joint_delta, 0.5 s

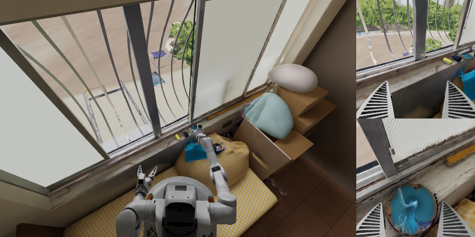R joints -13 -10 -22 -67 43 -47 -26, 799 -150 408, 75 4 -66, -2 -100 -8, 117. L joints 128 -4 -7 -163 -6 18 -5, 336 258 536, 92 1 -38, 1 -100 1, 119. Camera -104 -6 1675, 64 3 -77, 4 -100 -1

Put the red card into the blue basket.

R491494514462513473479498
